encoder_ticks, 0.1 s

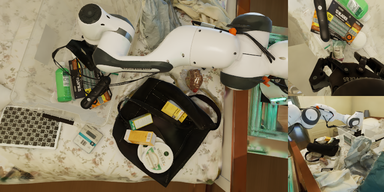R joints 10 73 -25 -45 31 116 116, 820 -3 120, 9 6 -99, 80 -59 4, 87. Camera 582 269 1038, 2 -13 -99, -99 -16 0
2163,2873,1759,1541,2397,3366,3368,87

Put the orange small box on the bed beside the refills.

2181,2742,1745,1464,2386,3298,3285,88
